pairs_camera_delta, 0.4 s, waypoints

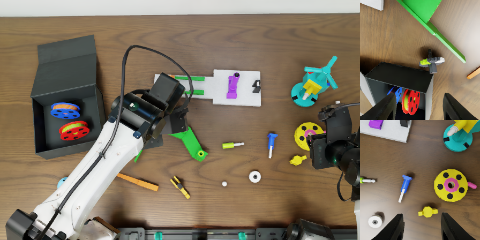R 326 45 721, -7 -24 97, 98 -17 3, 33. L -93 17 752, -17 4 98, 19 98 -1, 40. Camera 915, -2 -33 -94

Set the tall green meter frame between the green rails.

R: position x=-4 y=+4 z=+2 rotation rx=+1.1 ry=-1.3 rz=-0.8 grip=+1 | L: position x=+45 y=-20 z=+32 rotation rx=-7.0 ry=-3.5 rz=+20.1 grip=-1
